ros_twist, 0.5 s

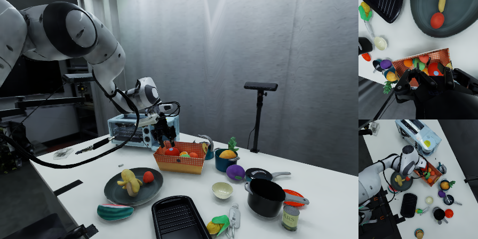R 674 181 137, 12 -26 -96, -13 95 -27, 65. Camera 110 -418 499, 71 65 -27, 66 -75 -5

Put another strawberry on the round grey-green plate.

twist: {linear: {x: 0.017, y: -0.003, z: -0.008}, angular: {x: -0.01, y: -0.01, z: -0.04}}
gripper: {position: 0.065}
